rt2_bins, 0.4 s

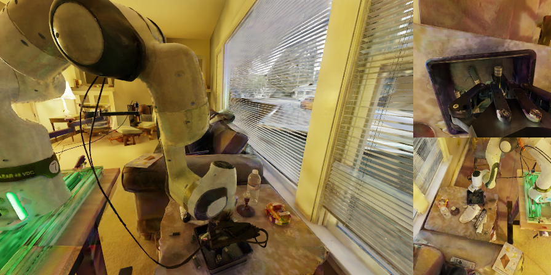R 514 -82 33, -1 0 -100, -100 -3 1, 14. Camera 357 -489 587, 24 93 -28, 97 -25 2

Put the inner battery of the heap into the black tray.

0 128 128 128 127 128 128 182
